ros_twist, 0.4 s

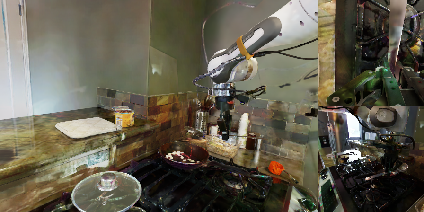R 462 -274 161, -15 -1 -99, -8 100 0, 13. Camera 211 488 413, 62 -77 -18, -77 -63 6

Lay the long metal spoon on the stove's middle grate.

twist: {linear: {x: 0.004, y: 0.115, z: 0.000}, angular: {x: 0.00, y: -0.09, z: -0.03}}
gripper: {position: 0.000}
